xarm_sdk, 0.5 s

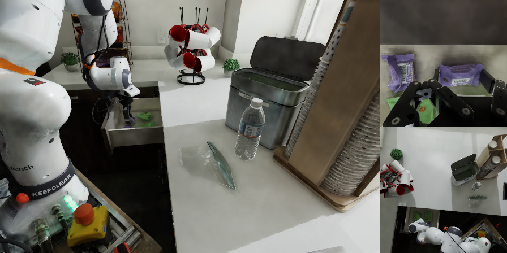R 481 321 -146, 0 1 -100, 69 73 1, 73. Camera -58 -498 411, 68 49 -54, 60 -80 2
arm.set_servo_cartesian([481.3, 320.9, -146.4, 179.7, -0.2, 136.7])
arm.set_gripper_position(699)

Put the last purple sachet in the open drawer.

arm.set_servo_cartesian([480.7, 320.0, -141.9, 180.0, 0.0, 136.6])
arm.set_gripper_position(850)
